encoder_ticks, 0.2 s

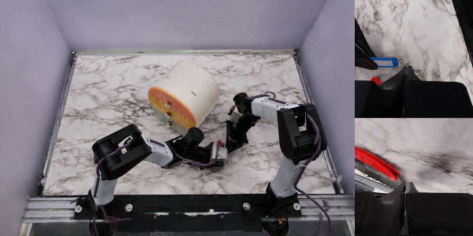R joints 13 106 60 -51 -26 18, 218 -161 26, -22 41 -89, -15 -91 -38, 3. L joints -60 112 46 40 35 18, 156 -135 43, -12 -92 -36, -99 15 -4, 3. Camera -164 38 965, 49 0 -87, -1 -100 0
2201,3251,2731,1465,1749,2256,3,1365,3318,2576,2498,2444,2250,3

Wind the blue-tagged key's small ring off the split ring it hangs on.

2219,3259,2747,1449,1788,2283,0,1363,3332,2580,2495,2438,2260,0
